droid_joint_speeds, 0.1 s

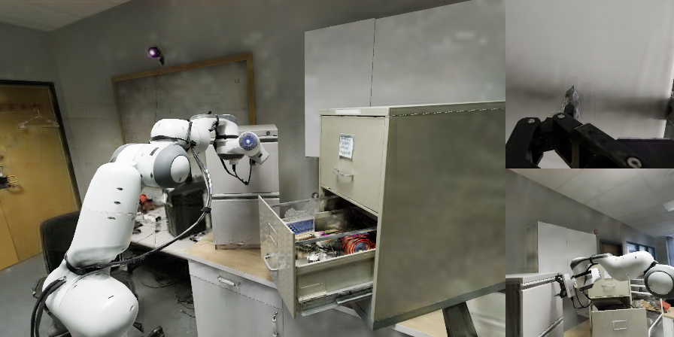R joints 2 24 7 -79 78 159 4, 863 123 576, 83 49 -28, 25 13 96, 88. Camera -173 -562 784, 81 54 -23, 55 -84 -5

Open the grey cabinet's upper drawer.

[0.01, 0.00, -0.01, 0.00, 0.01, 0.00, -0.01, 0.00]
